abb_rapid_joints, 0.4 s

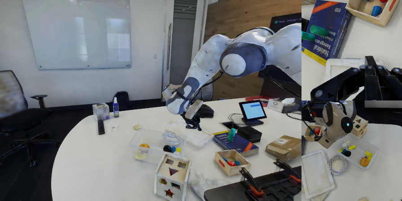R joints 41 53 -27 -93 -11 115 7, 572 54 170, -24 -62 -75, -37 77 -53, 0. Camera -149 614 669, 89 -29 -34, -30 -95 2
MoveAbsJ [40.6,53.4,-27.4,-92.8,-10.8,114.8,6.5], vmax, fine, tool0;
g_MoveTo 0.3;

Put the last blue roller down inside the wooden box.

MoveAbsJ [43.1,51.4,-26.4,-94.4,-1.8,120.9,23.9], vmax, fine, tool0;
g_MoveTo 0.1;
